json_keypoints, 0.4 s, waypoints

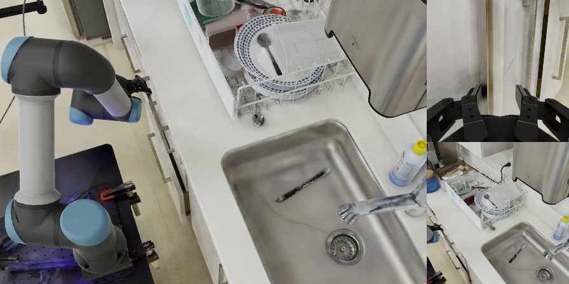R 270 519 -120, 65 0 -76, -76 0 -65, 46. Camera 132 -587 1419, 17 47 -86, 94 -34 0
{"arm": {"points": [192.7, 519.1, -28.3, 295.6, 518.6, -98.4, 245.1, 518.5, -141.2]}}

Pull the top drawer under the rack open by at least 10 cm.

{"arm": {"points": [160.5, 518.8, -27.3, 263.3, 518.6, -97.4, 213.0, 518.2, -140.1]}}
